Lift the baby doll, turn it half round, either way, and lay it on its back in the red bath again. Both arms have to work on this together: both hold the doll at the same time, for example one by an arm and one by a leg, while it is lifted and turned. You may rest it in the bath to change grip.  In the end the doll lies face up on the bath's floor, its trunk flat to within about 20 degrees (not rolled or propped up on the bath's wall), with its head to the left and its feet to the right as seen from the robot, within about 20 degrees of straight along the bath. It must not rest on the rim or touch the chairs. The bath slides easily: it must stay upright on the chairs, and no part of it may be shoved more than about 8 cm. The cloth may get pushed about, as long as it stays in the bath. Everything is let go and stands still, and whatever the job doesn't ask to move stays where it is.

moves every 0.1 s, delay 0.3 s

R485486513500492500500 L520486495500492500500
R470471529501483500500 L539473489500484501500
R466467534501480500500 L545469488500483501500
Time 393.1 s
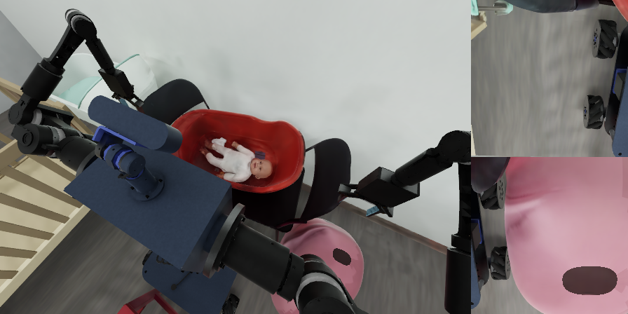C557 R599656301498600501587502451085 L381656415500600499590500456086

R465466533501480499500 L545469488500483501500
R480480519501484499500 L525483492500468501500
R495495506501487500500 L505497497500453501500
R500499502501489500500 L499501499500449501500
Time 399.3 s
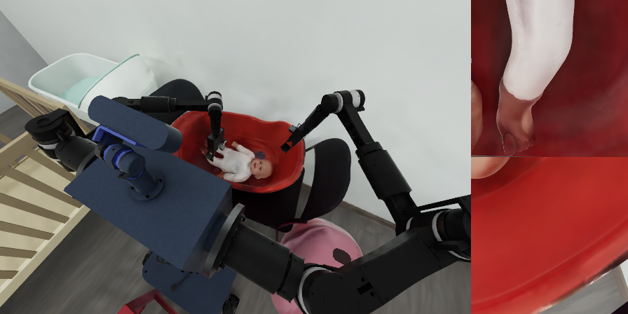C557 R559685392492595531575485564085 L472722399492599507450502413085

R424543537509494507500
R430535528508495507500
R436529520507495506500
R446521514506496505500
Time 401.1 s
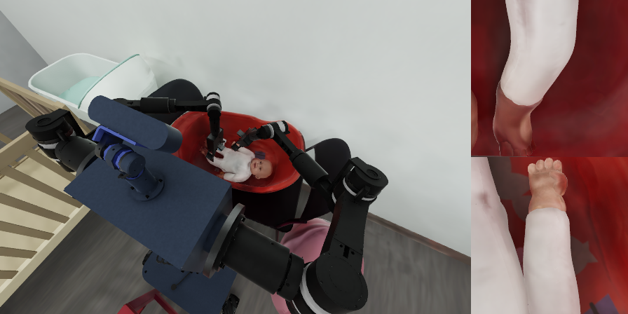C557 R504716421470581551567480571085 L471727401493600504451500413076

L498508503499500500500
L497512502498500500500
L497513503497499500500
L497513503
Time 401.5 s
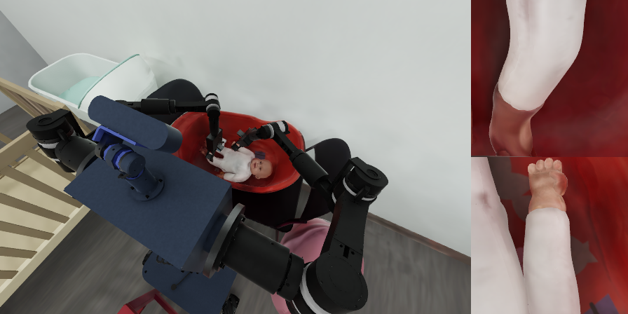C557 R504716421470581551567480571085 L470732403493600501452498412076

L497513503498499500500
L497513503497499500500
L498508501
L499508500
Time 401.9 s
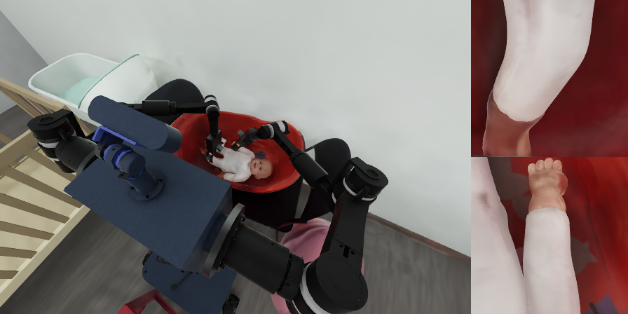C557 R504716421470581551567480571085 L468737404493600498453495412076

L499512499499500500500
L499513499498500500500
L499512499
L499511499498499500500
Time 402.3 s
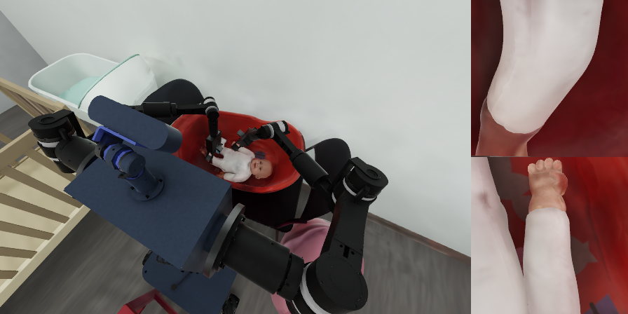C557 R504716421470581551567480571085 L467741405493600495454493412076

L499509499
L499508499
L500506499
L499506499
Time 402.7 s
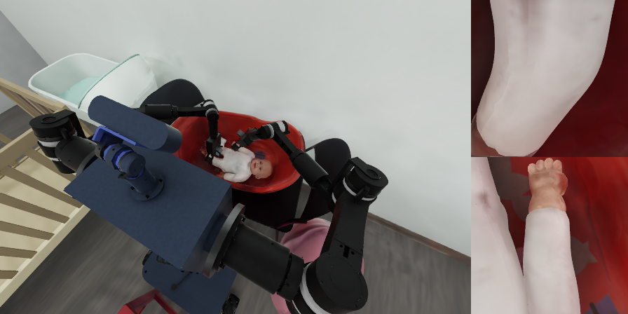C557 R504716421470581551567480571085 L467747405493600493455491411076

L499506499
L500506500
L500506500
L500505499
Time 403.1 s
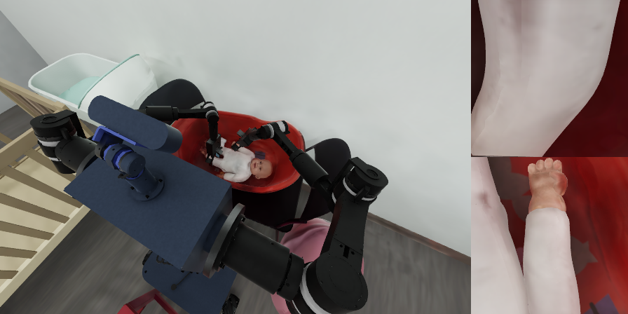C557 R504716421470581551567480571085 L467749404493600493455491411076

L500504499
L499504500
L499504500
L500503500
